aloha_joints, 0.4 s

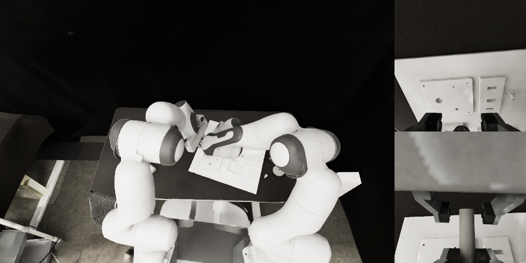R joints -13 26 41 -136 19 174 -23, 491 25 117, 15 41 -90, 95 -32 1, 14. L joints -6 21 -9 -126 -36 139 -10, 505 67 113, -15 -41 -90, 94 -35 0, 37. Camera -145 49 1152, 57 4 -82, 7 -100 1
[-0.104, 0.374, -0.157, -2.205, -0.622, 2.428, -0.175, 0.47, -0.234, 0.460, 0.711, -2.372, 0.330, 3.032, -0.406, 0.18]

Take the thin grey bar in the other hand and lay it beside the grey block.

[-0.104, 0.374, -0.157, -2.205, -0.622, 2.428, -0.175, 0.50, -0.181, 0.501, 0.669, -2.349, 0.332, 3.059, -0.378, 0.00]
